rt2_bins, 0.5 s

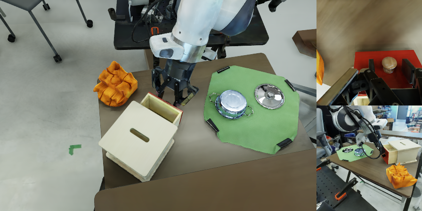R 614 -85 61, 33 -22 -92, 57 82 1, 49. Camera 924 -115 642, -46 1 -89, 0 100 1

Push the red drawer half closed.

0 134 124 128 129 128 127 115
